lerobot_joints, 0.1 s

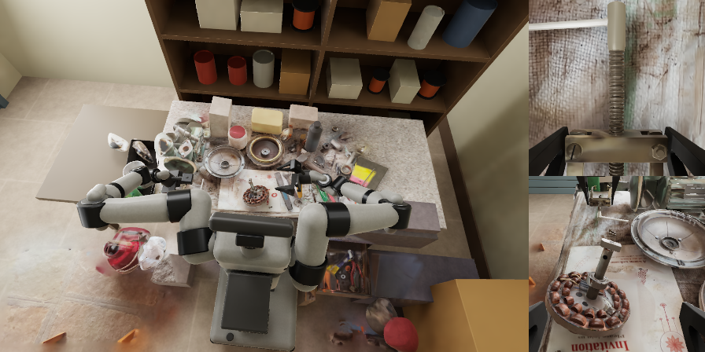R joints -52 62 -84 -98 46 -30 -43, 354 -65 148, 2 95 -31, 100 -2 0, 89. L joints -16 96 -40 -110 12 -9 -50, 319 351 38, 0 -37 -93, -100 -2 1, 64. Camera -199 -32 1178, 48 2 -88, 7 -100 2
{"right_j1.pos": -52.2, "right_j2.pos": 61.7, "right_j3.pos": -83.9, "right_j4.pos": -97.9, "right_j5.pos": 46.1, "right_j6.pos": -29.9, "right_j7.pos": -43.0, "right_grip.pos": 99, "left_j1.pos": -15.9, "left_j2.pos": 96.4, "left_j3.pos": -40.5, "left_j4.pos": -110.3, "left_j5.pos": 11.6, "left_j6.pos": -9.0, "left_j7.pos": -49.7, "left_grip.pos": 71}

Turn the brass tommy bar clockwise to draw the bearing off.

{"right_j1.pos": -52.2, "right_j2.pos": 61.7, "right_j3.pos": -83.9, "right_j4.pos": -97.9, "right_j5.pos": 46.1, "right_j6.pos": -29.9, "right_j7.pos": -43.0, "right_grip.pos": 100, "left_j1.pos": -15.4, "left_j2.pos": 95.8, "left_j3.pos": -40.2, "left_j4.pos": -109.4, "left_j5.pos": 11.1, "left_j6.pos": -9.9, "left_j7.pos": -49.3, "left_grip.pos": 25}
